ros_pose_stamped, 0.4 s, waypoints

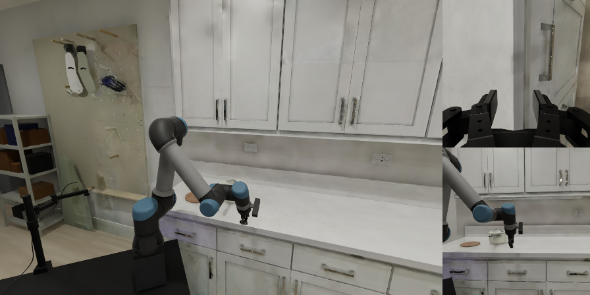R 518 -62 84, 35 41 -84, -55 -64 -54, 39. Camera 34 -975 724, 34 91 -22, 94 -34 0
pose: {position: {x: 0.5176, y: -0.0619, z: 0.0845}, orientation: {x: -0.901, y: 0.331, z: -0.096, w: 0.263}}
gripper: {position: 0.0387}

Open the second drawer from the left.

pose: {position: {x: 0.5208, y: -0.0932, z: -0.0341}, orientation: {x: -0.887, y: 0.322, z: -0.114, w: 0.309}}
gripper: {position: 0.0284}
